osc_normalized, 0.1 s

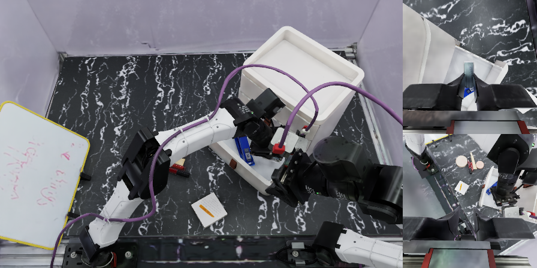R 100 -137 275, 41 70 -58, 86 -50 0, 35. L 263 -179 94, -11 -61 -78, -93 35 -14, 20. Camera -180 0 950, 51 2 -86, 0 -100 -3

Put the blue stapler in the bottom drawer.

[0.000, 0.000, 0.000, 0.000, 0.000, 0.000, 0.22, 0.000, 0.002, -0.014, 0.000, 0.000, 0.000, 1.00]
